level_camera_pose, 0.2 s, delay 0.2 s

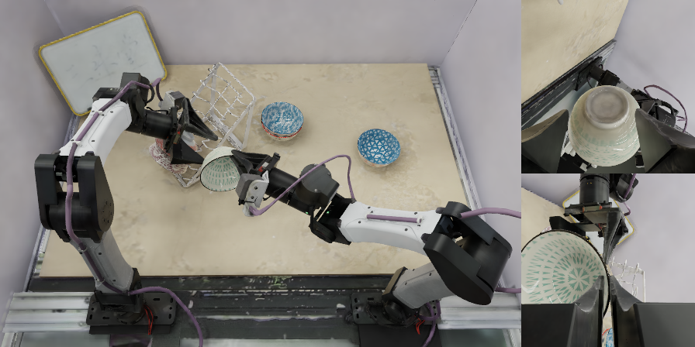R -49 703 431, -89 -9 44, 34 -77 54, 5. L -120 758 489, 88 47 4, 43 -84 32, 68. Camera 963, 1 87 48, 100 -1 0
R488676358411491544534423554005 L470690372588547504543416532068

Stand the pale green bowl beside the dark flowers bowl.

R488676358411491544534423554000 L475689371588548506544415530073
